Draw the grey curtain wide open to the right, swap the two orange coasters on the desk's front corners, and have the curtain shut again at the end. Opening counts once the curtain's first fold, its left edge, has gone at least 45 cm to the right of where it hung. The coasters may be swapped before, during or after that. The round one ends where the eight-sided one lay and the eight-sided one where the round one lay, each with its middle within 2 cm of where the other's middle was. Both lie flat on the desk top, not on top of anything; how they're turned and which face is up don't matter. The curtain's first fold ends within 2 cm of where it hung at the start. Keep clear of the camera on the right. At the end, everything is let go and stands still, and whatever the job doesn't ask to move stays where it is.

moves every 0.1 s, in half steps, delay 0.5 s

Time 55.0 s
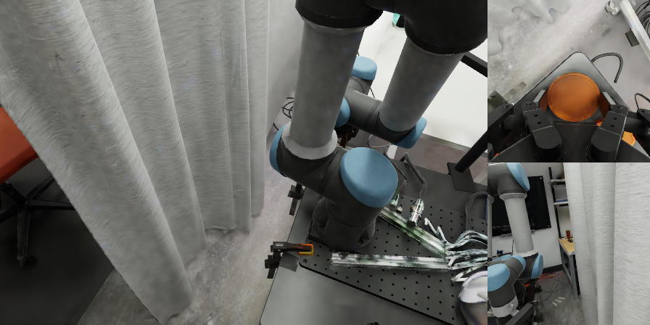C551 R568680410500600498591501542064

R502470503502500499493
R502482503
R502490503
R502494503
R502496503
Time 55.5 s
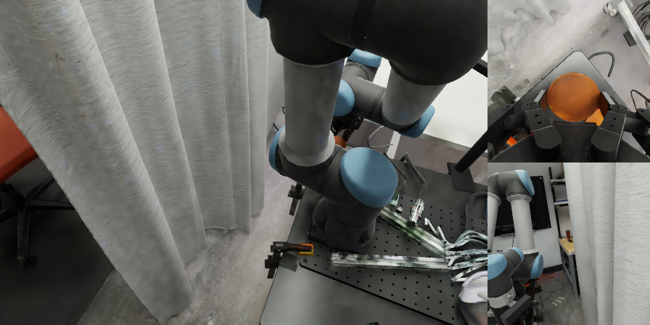C551 R568671410500600498591501542063

hold
hold
hold
hold
hold
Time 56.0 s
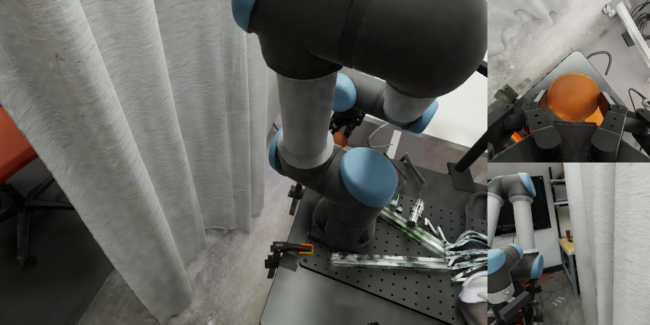C551 R568668410500600499591500542063

R497502500
R489502498498498501490
R476502500498494501490
R458502500498490501490
R440502498500486500490
R422502496500482500490
R404500492500478500490
R388500486500474500490
R372500478498470501490
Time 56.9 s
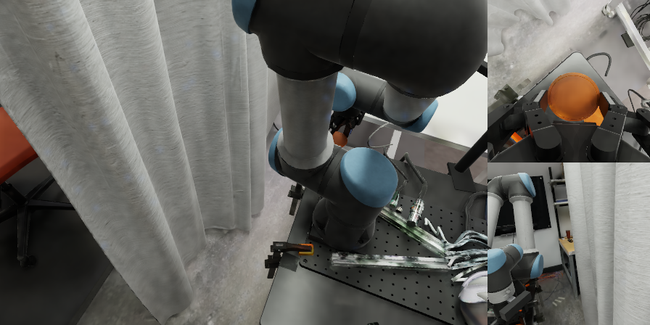C551 R567668410501600499590500543063

R358502465498466501490
R349502452498462501490
R342502435498460501490
R338502419497458500490
R338502401497456500490
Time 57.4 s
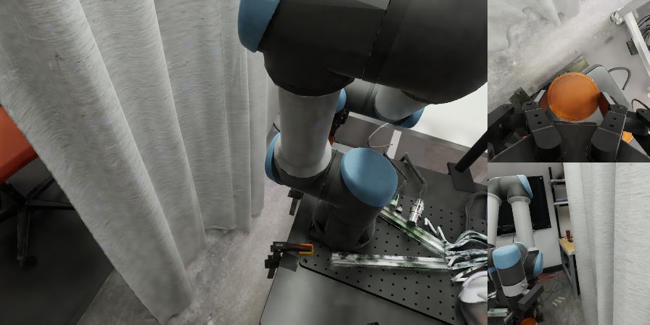C551 R556668410501600499586500552063

R341502382499452498490
R349502364499450498490
R357502346499450498490
R372502331499448498490
R386502316499448498490
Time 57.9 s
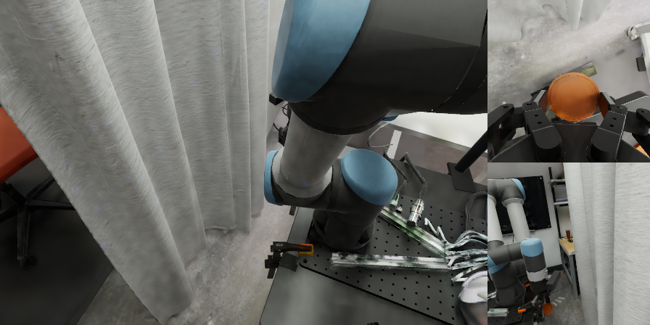C551 R533668403501600498574501567063

R405502305499446498490
R425502296499446498490
R447502288499446498490
R467502286499446498490
R490502287499448498490
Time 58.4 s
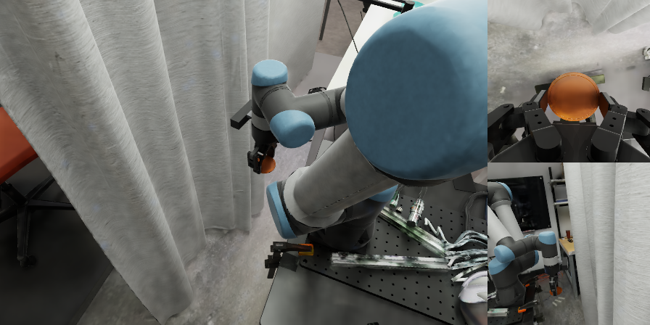C551 R510668384502600498554501584063

R510502292499448498490
R529502298499450498490
R548502307500450497490
R563502319500452497490
R575504332500454497490
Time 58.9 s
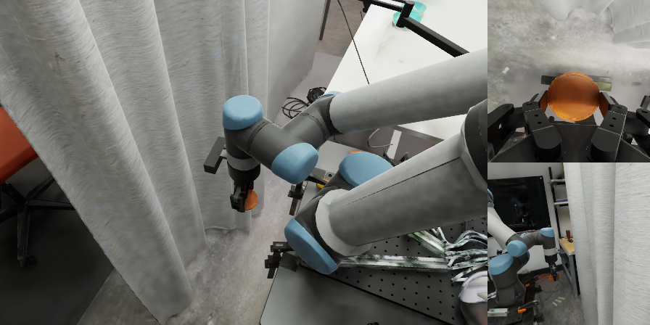C551 R498669354503600498529501596063

R586504347500456497490
R593504364502458499490
R594502380502462499490
R596502396502464499490
R592502411502468499490
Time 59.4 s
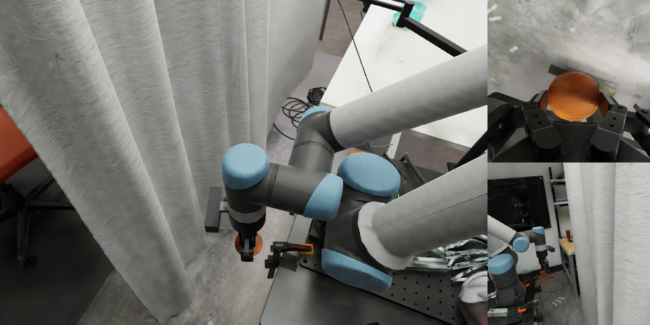C551 R501669324504600499502501600063

R588502426502472499490
R578502440502476499490
R568502454502480499490
R556502465502484499490
R542502476500488500490
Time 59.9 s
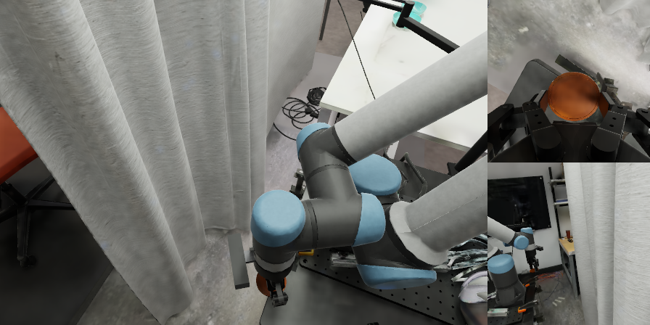C551 R514669304505600501481500598063

R527502486500492500490
R517502493
R510500498
R507500500
R506500501
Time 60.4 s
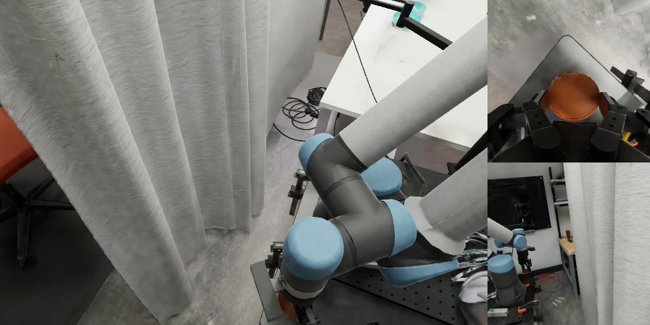C551 R525669295505600502469500595063

hold
hold
hold
hold
hold
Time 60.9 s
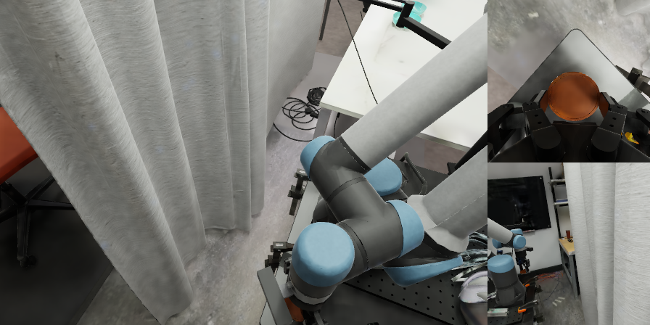C551 R527669293505600502466500594063

hold
R497512500
R497524500
R497536500
R499544498
R500548500
R500550500
R500542500
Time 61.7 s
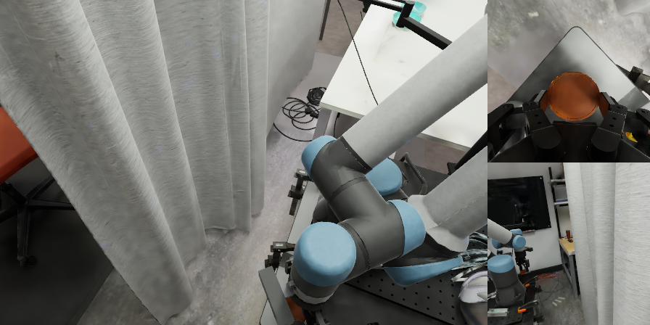C551 R528670293505600502466500594063

R500536500
R500530500
R500524500
R500518500
R500514500
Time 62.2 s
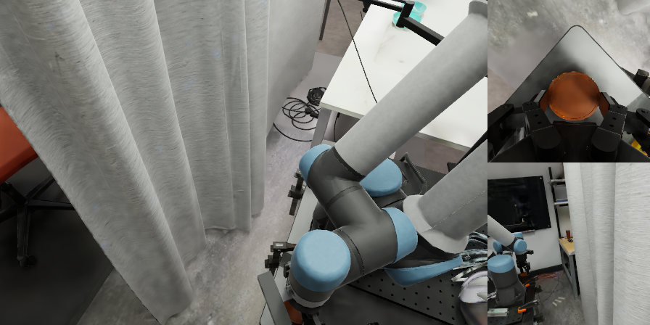C551 R528676293505600502466500594063

R500510500
R500506500500500500518
R498504501500500500518
R498502501500500500518
R497502500500500500518
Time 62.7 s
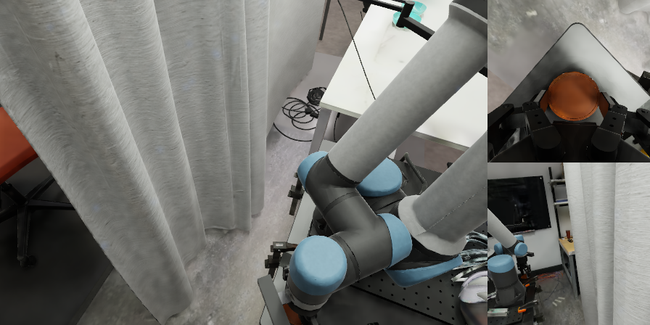C551 R528680293505600502466500594063

R499500498500500500510
R499500498
hold
hold
hold
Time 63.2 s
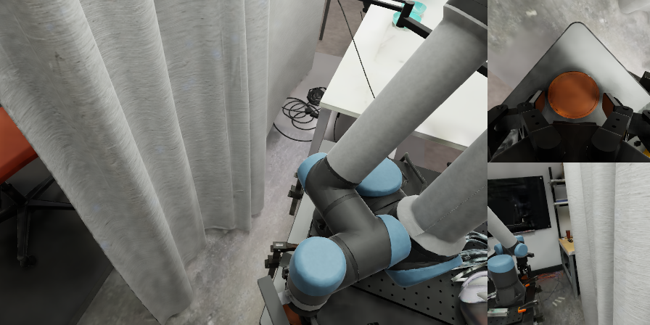C551 R528681293505600502466500594076

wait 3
R500476500
R501452502
R501430502
R501416502
R501432502
R501452502
R501472502
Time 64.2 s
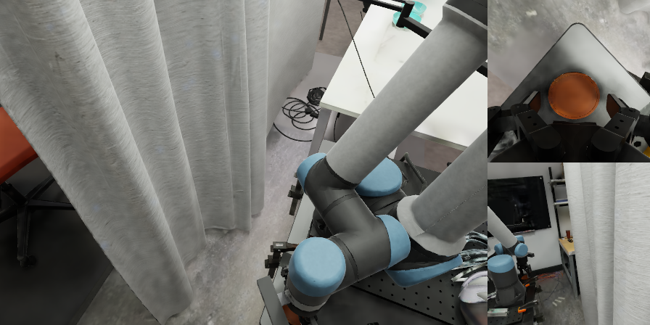C551 R528680293505600502466500594081

R500486500
R498494501
hold
hold
R500504500
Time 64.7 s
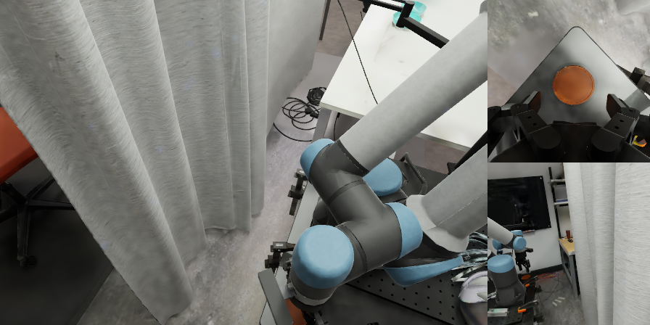C551 R528671293505600502466500594081

R500506500
R500506500
R502504499
R503504500
hold
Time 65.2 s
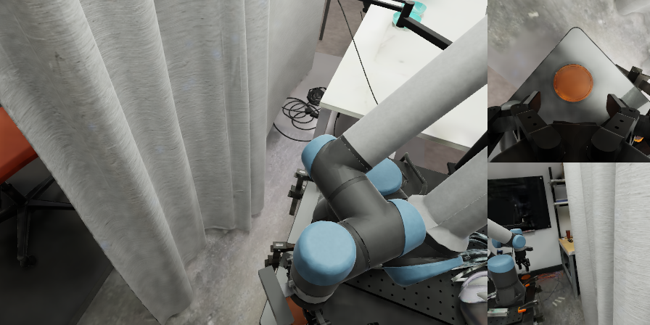C551 R528669293505600502466500594081

hold
hold
hold
hold
R498498501
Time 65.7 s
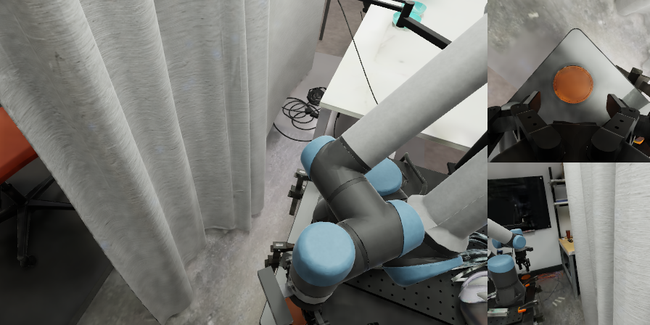C551 R527669293505600502466500594081

R493498505
R484498509500504500500
R473498517498508501500
R461498525498510501500
R449498536498514501500
R439498545498518501500
R433500557498520501500
R426500569498524501500
R421500582498526501500
R420500595498528501500
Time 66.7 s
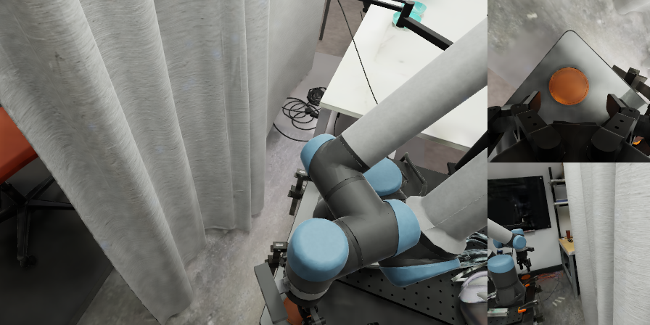C551 R525669295505600502469500595081

R419500608498530501500
R421500621498534501500
R426500635500536503500
R435498648500538503500
R445498661501540502500
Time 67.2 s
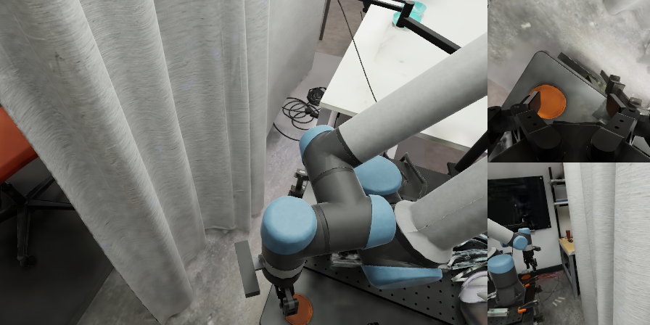C551 R515669304505600500479501598081

R457498672501540502500
R471498682501542502500
R486498688501542502500
R505498695501544502500
R523498696501544502500
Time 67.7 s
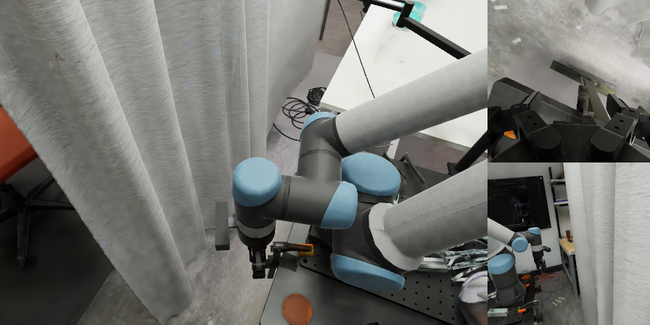C551 R504669322504600499497501600081

R543498697501546502500
R561498694501546502500
R581498688501546502500
R598498681501546502500
R617498670501546502500
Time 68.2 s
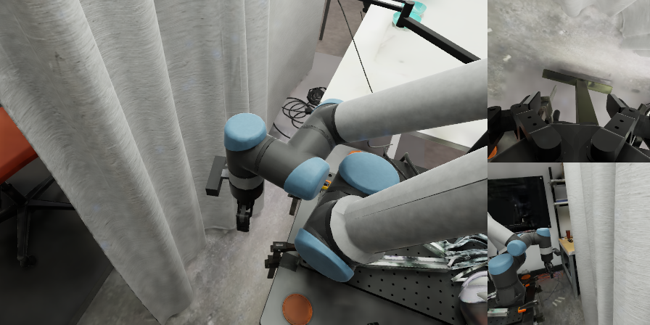C551 R500669348503600498519501598081

R632496657501546502500
R644496643503546500500
R656496628503546500500
R665498609503544500500
R670498593502542499500
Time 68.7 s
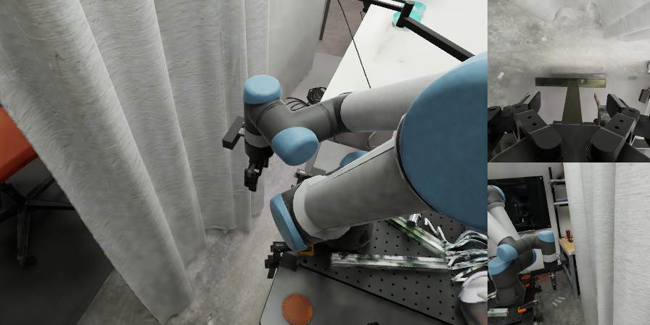C551 R509670376502600498542502591081

R675498575502542499500
R673498559502540499500
R671498541502538499500
R666498528502536499500
R658498513502534499500
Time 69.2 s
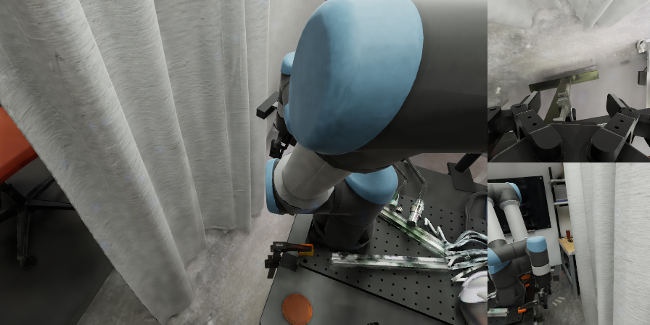C551 R530669397501600498562501578081

R650498502502532499500
R642498493502530499500
R630498487500528500500
R617498482500526500500
R603498479500524500500
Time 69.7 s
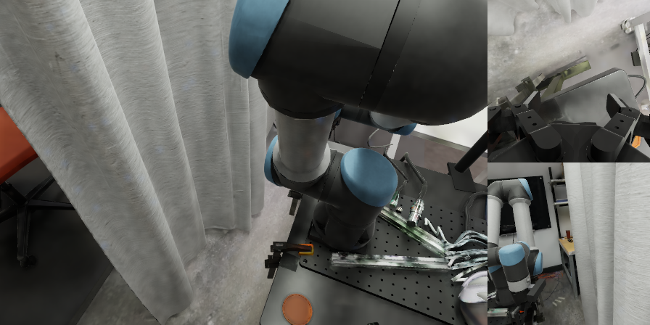C551 R555669405500600498577501564081

R587498478499520498500
R574498480499516498500
R559498483500512497500
R542498487502508499500
R529498492
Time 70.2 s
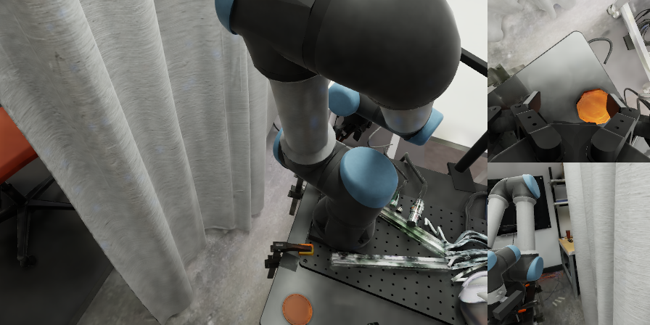C551 R575669404500600499586501551081

R518498495
R510498498
R507498500
hold
hold
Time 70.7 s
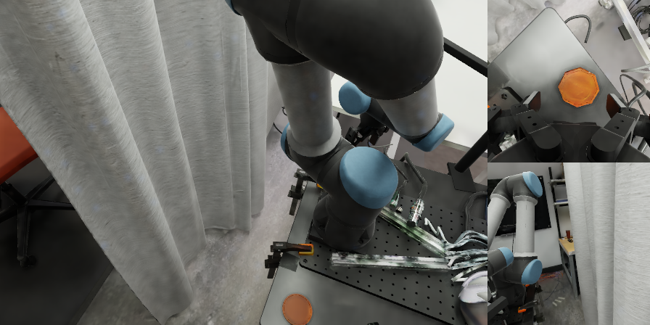C551 R585669401500600498590501544081

hold
hold
hold
R500512503
R500524503
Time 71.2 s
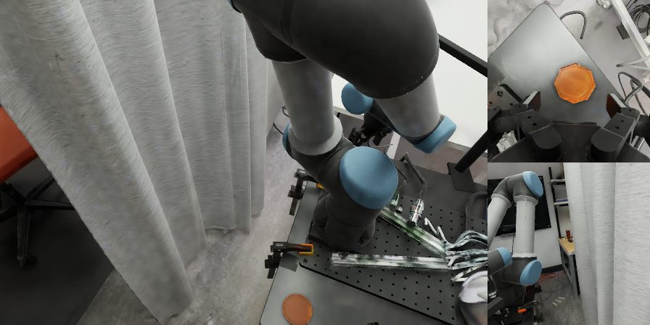C551 R587669401500600499590500543081

R500536503
R498544504
R497548502
R497550502
R497550502
R496544501
R494538499
R494530499
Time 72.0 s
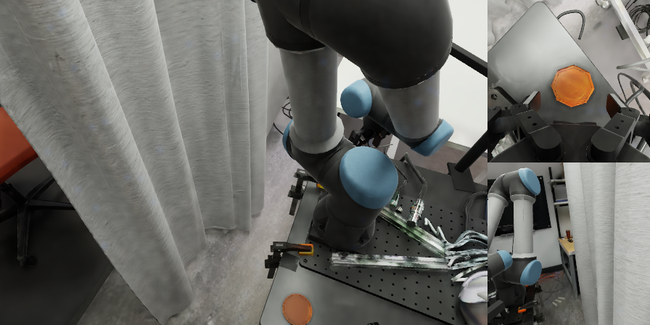C551 R587672402501600499590500544081

R496522498
R496516498
R496512498
R496508498498502501491
R496506498498502501491
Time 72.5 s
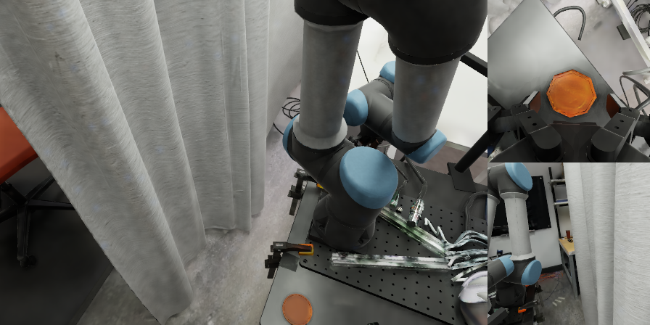C551 R588679402501600499590500544081

R495504496498502501485
R496504498498502501485
R496502498500502500487
R498502497500502500488
R499502498500502500494
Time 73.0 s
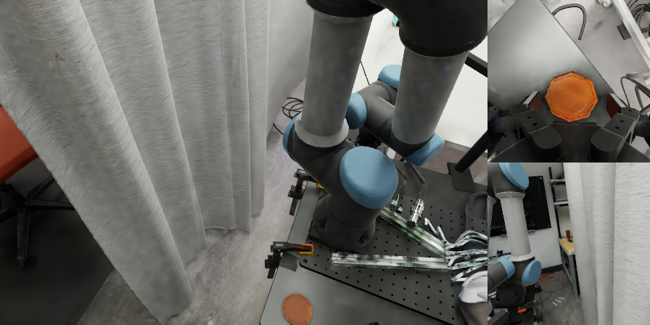C551 R587681402501600499590500543081

R499502498500502500494
R498492497
R499488498
R499482498
R500478500
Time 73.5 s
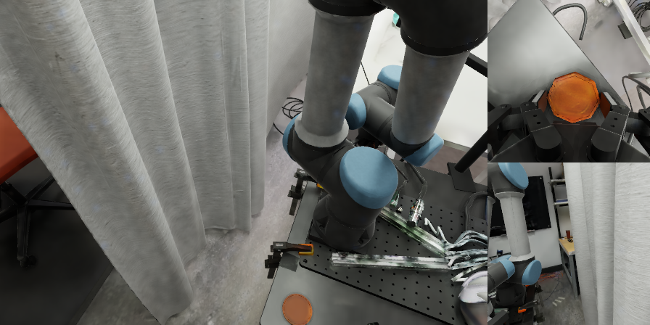C551 R587681402500600499591500542065

R476464512500500500490
R453450523
R431440534502498499490
R416432540
R406428544503496500490
